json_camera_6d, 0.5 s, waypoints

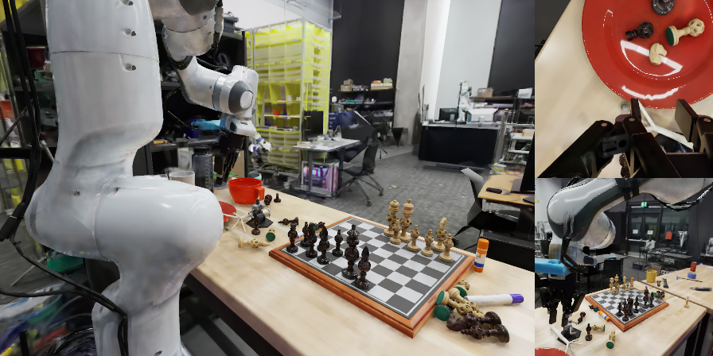R -145 5 930, -26 92 29, 26 -22 94, 39. Camera 398, 0 -97 -25
{"arm": {"position": [-0.145, 0.005, 0.930], "rotation": [-0.931, -0.319, 0.178, 0.257, -0.225, 0.940], "gripper": 0.039}}

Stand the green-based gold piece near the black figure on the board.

{"arm": {"position": [-0.124, -0.065, 0.869], "rotation": [-0.879, -0.477, -0.023, 0.110, -0.248, 0.962], "gripper": 0.038}}
